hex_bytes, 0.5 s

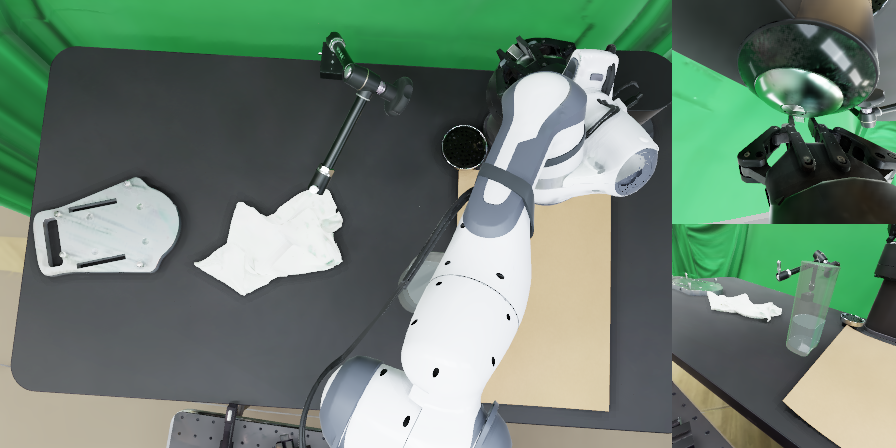R 274 1113 461, -28 62 73, -83 23 -51, 26. Camera 1426, -1 99 16, 100 1 0

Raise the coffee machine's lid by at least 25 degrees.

78979076F7937A9885FF2
